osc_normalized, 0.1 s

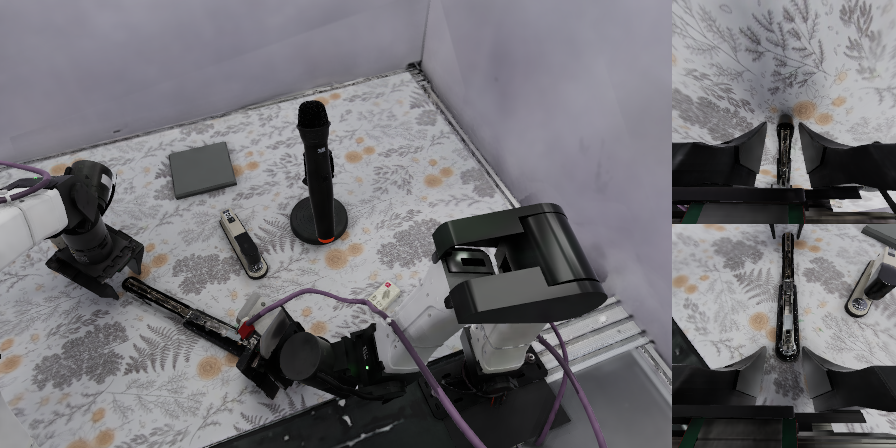R 155 25 28, 66 64 -38, 70 -72 0, 56. L 357 214 35, 18 20 -96, 70 -71 -1, 52. Camera -124 -19 729, 55 -19 -82, -34 -94 -1

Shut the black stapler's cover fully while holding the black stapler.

[0.010, 0.007, -0.013, -0.006, 0.000, -0.007, -0.23, 0.000, 0.000, 0.000, 0.000, 0.000, 0.000, -0.15]
